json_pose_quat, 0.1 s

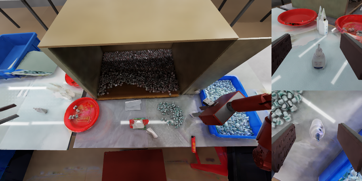R 490 -380 80, 16 9 -98, 54 -84 1, 52. L 529 569 125, 57 -76 -31, -80 -60 0, 63. Base. Camera 375 -52 589, 45 0 -89, -5 -100 -2
{"right": {"position": [0.490, -0.380, 0.080], "rotation": [0.021, -0.956, -0.280, -0.088], "gripper": 0.052}, "left": {"position": [0.529, 0.569, 0.125], "rotation": [0.261, 0.726, -0.362, 0.524], "gripper": 0.063}, "base": [0.000, 0.000, 0.000]}

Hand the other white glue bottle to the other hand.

{"right": {"position": [0.490, -0.379, 0.053]}, "left": {"rotation": [0.261, 0.726, -0.361, 0.524], "gripper": 0.062}}
